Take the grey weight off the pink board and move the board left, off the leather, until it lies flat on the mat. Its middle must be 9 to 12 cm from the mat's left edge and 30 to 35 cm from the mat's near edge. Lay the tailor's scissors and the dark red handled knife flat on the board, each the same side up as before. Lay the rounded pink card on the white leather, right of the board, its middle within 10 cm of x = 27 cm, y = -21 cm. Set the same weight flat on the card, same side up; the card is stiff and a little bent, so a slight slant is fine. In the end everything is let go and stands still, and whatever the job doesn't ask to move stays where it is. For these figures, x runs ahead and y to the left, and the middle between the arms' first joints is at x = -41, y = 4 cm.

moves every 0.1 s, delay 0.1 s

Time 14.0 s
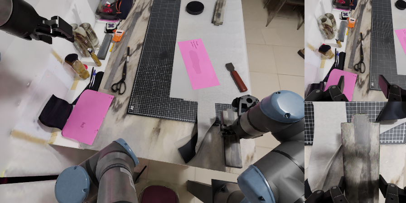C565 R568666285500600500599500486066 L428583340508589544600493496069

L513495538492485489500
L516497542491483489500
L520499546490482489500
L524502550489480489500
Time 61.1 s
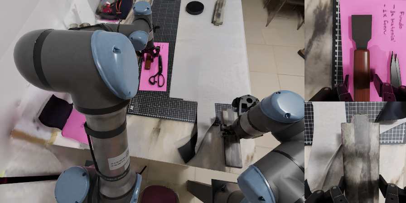C565 R568665285500600500599500486066 L482684401500600500600500490051

L500461501500500500536
L500451501500500500536
L496437495500500500536
L492425490500500500536
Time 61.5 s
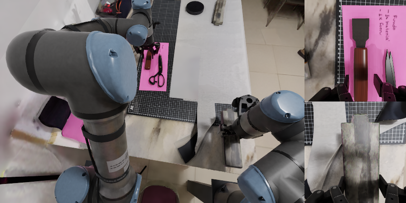C565 R568665285500600500599500486066 L482674400500600500600500490061

L492438490500500500527
L494455492500500500513
L496473495
L498485498
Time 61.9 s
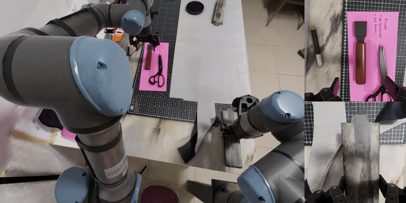C565 R568665285500600500599500486066 L481661398500600499600500490087

L499493500
hold
L501503501
L501505501
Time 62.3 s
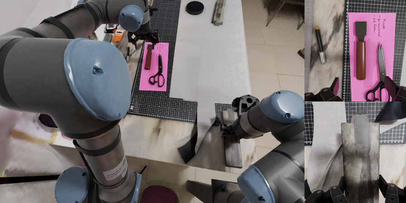C565 R568665285500600500599500486066 L480658398500600500600500490087

L501505501
L501505501
L501505500
L501504499
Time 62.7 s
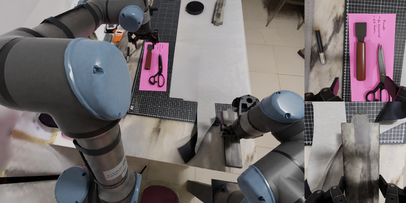C565 R568665285500600500599500486066 L480658398500600500600500490087

L500502499
hold
hold
hold
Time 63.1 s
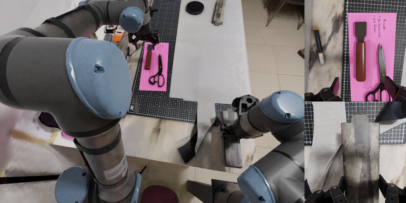C565 R568665285500600500599500486066 L480659398500600499600500490087

hold
L498499499
L494501498499503501500
L488504496497506502500
L480508493494510503500
L472512490491514504500
L463516487488517505500
L456519484485521506500
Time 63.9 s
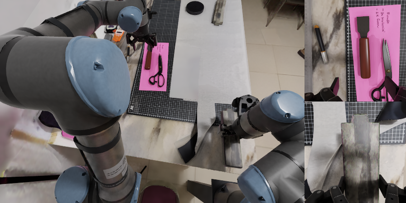C565 R568665285500600500599500486066 L475661396497600494598502481087

L449520480482525505500
L444521476479528504500
L439520472477531503500
L436519468474534501500
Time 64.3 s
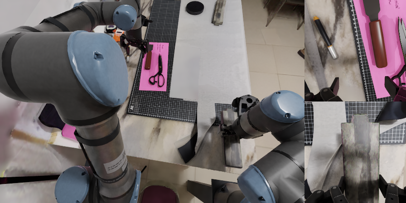C565 R568665285500600500599500486066 L463666390490597480592501461087

L433517465472536498500
L432514462469537495500
L431511460467537492500
L431508458465537489500
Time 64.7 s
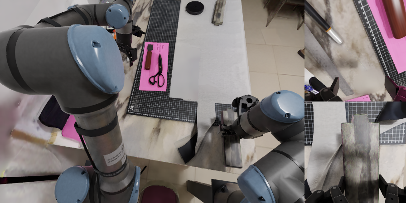C565 R568665285500600500599500486066 L447671381483591461576487437087

L432504457464537486500
L434501457464536483500
L437498458464535481500
L440495459464533479500
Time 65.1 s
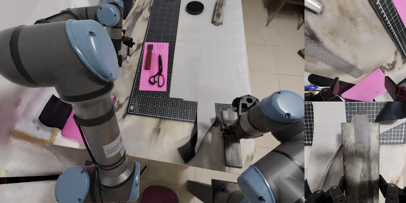C565 R568665285500600500599500486066 L433672372478580444555463425087

L443492461465530477500
L447490463466528476500
L451489466468525475500
L455489470470522475500
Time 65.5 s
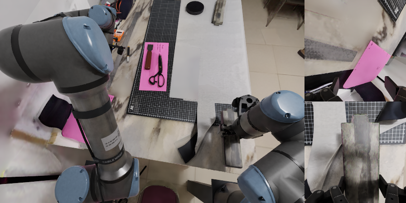C565 R568665285500600500599500486066 L420670362475565429526433430087

L460489474473519477500
L465490478476516479500
L471491482480513481500
L477492486484510485500
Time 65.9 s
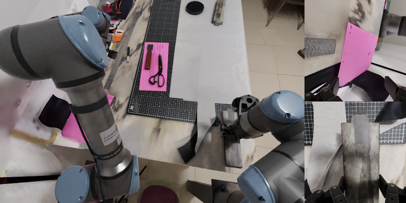C565 R568665285500600500599500486066 L410668355474552419500416446087

L483494490488507489500
L489496494493505493500
L493498497496503496500
L496499499498501498500
